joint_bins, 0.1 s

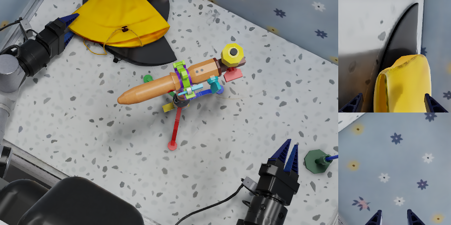R joints -46 -81 95 -117 57 67 -98, 448 -313 212, 97 10 -23, 4 85 53, 27. L joints -13 24 18 -58 101 30 89, 508 405 42, 92 -9 -39, 39 -3 92, 63. Camera 191 -101 1317, 16 9 -98, 48 -87 0

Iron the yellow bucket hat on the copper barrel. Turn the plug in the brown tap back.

125 124 126 126 133 116 142 64 128 128 128 128 128 128 128 152
